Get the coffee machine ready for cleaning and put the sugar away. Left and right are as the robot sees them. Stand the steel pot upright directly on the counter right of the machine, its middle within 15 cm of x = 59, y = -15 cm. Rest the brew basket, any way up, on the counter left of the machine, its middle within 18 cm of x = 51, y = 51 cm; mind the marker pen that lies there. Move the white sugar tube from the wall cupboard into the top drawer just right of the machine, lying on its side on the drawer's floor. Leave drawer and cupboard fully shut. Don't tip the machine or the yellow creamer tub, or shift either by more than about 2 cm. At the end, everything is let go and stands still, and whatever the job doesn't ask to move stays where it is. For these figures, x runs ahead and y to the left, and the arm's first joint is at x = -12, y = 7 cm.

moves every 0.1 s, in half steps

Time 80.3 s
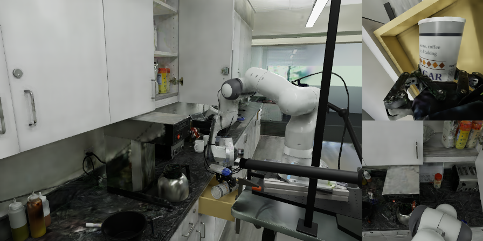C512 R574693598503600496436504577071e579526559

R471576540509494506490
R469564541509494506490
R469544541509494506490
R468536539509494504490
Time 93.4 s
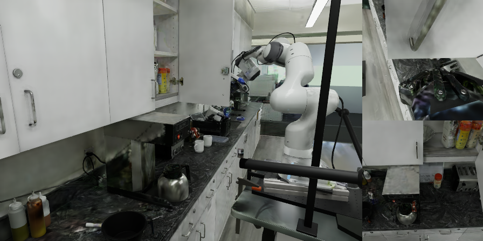C512 R565553655425560472442461571000e633483559

R452504447505502504500
R457506455507506505500e477446454
R460504459509508506500e475446454
R454502454512508503500
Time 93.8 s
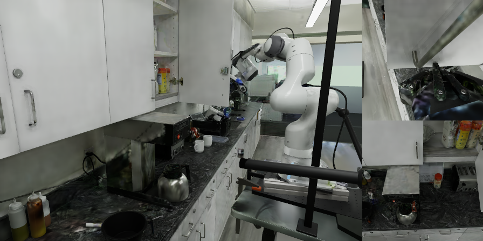C512 R559553648424560473442459570000e631476553

R446502446514510501500
R434500438520512499500
R428498433522512498500
R425498428522514498500
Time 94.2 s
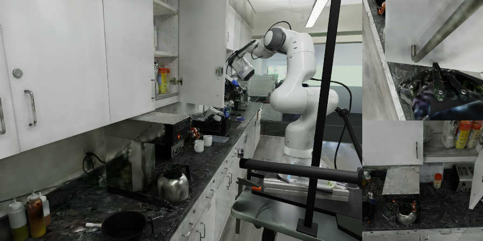C512 R551554640424562480444454569000e627468545

R420496430523514496500
R419496434523514496500
R420496441523514496500
R417496448523514496500
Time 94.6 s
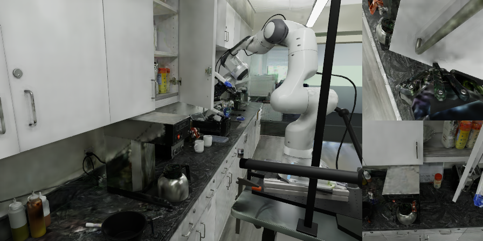C512 R538554630426566490445449566000e622461534

R416496456523514496500
R414494462521512495500
R408492470521512495500
R406490478519512497500
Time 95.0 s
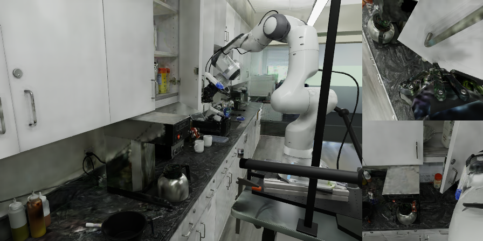C512 R526554623429570500445444562000e617458527

R404490482519514497500
R401490489517514496500
R397490494514514497500
R396492498512514496500
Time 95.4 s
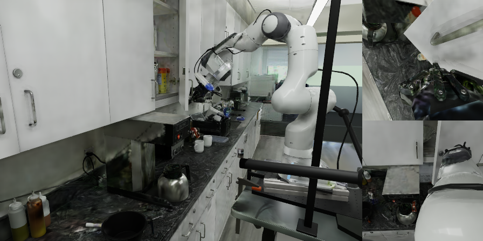C512 R512554620432572510445440559000e613457525

R394496508513512494500
R392500518512512492500
R393502527510510495500
R410504531505510498500
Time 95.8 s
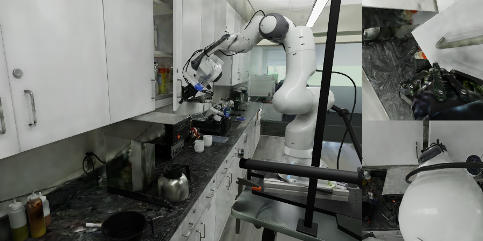C512 R499553617437576517443440556000e608459525

R423506536504508500500
R433506538503508499500
R438504538503508499500
R444504534502508501500
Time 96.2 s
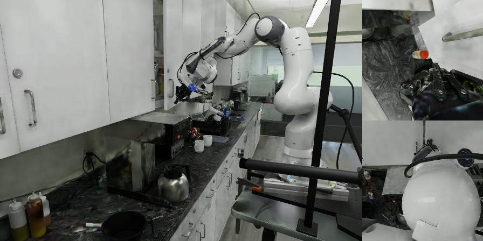C512 R493553619439577520442440555000e604461528

R448504529501506503500
R453506527501506503500
R455506527501506503500
R455506527502506501500
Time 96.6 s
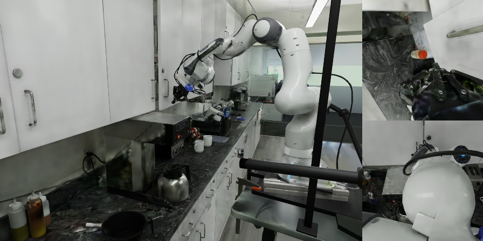C512 R489553620440577522442440555000e602462529

R456506525501506503500
R458506524501506503500
R461506523
R465506523
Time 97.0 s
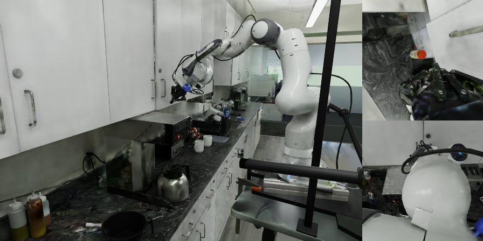C512 R487553620441577523442439555000e600463529

R470506522
R474506522
R475506520
R475506520
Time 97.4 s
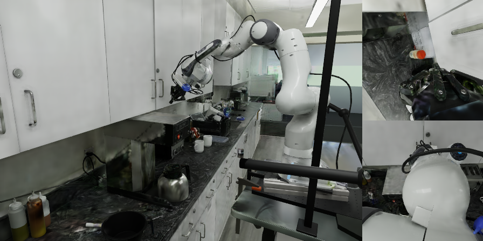C512 R486553621441577523443439555000e600464530

R478506517
R482506512
R491504507
R499500504
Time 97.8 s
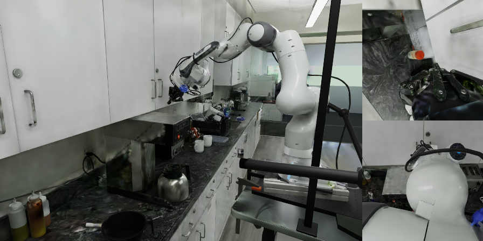C512 R483554623440576524444439556000e598466532

R502496501
R505496498
R504496495
R504498495
R505498493
R505498493
R504498495
R505498493
R505498493
R505498493
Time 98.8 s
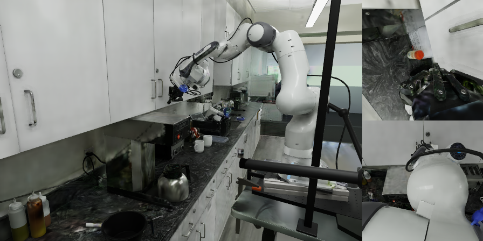C512 R483554624440576524444438556000e597466532

R505498493
R505500493
R504502495
R503502497
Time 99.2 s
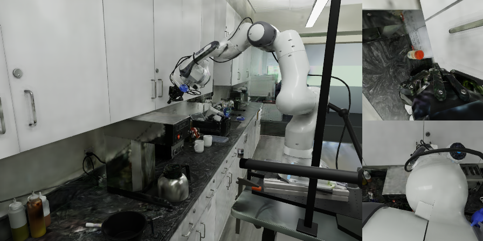C512 R483553623440576524444439556000e598466531

hold
hold
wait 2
R528496489
R554492476
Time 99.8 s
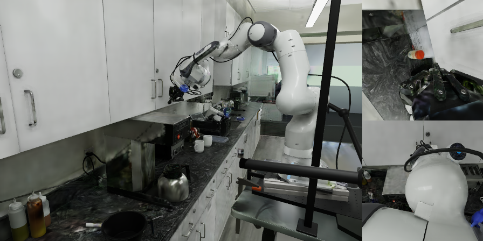C512 R484554623441577524444439556000e599465530

R578488466
R591488454505498493514
R596492448509496488506
R594498440513496484500
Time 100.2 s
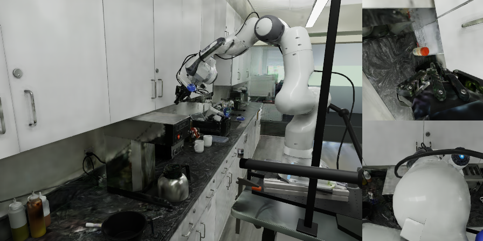C512 R496553618443579525442441556008e604459524

R590508435517492474504
R588516436520490465509
R583526436522488459515
R574530432522486459508
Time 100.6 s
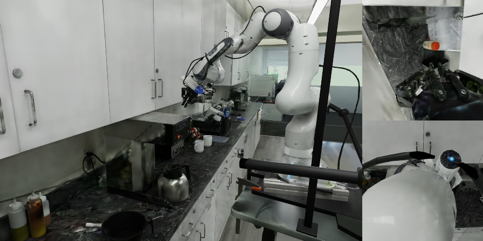C512 R508557609457585529429448547020e608455514

R568532430521482463510
R564532431522480466500
R563530432523478468505
R562528434523478470500
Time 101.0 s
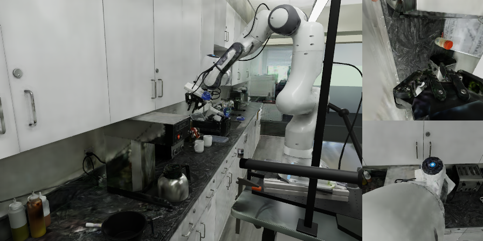C512 R518563598471589535415459534028e612452507

R561528434522476472500
R559526433523474475500
R554526433523474475500
R552524433521474474500
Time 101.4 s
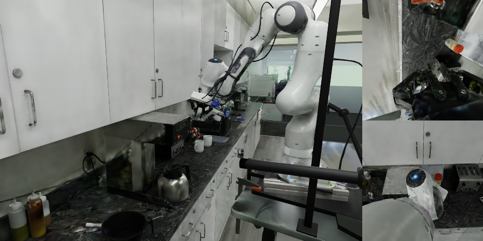C512 R528569588481589541406471519029e615451501

R550524434522474472500
R551522436521474469500
R550524438521474468500
R548526439520472467500
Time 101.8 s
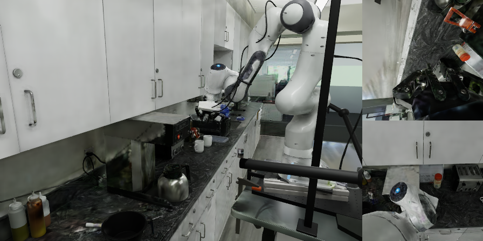C512 R537576578489588547401485505029e617450494

R543532440520470467500
R539536440518470466500
R530544441519468469500
R520548443519466469500
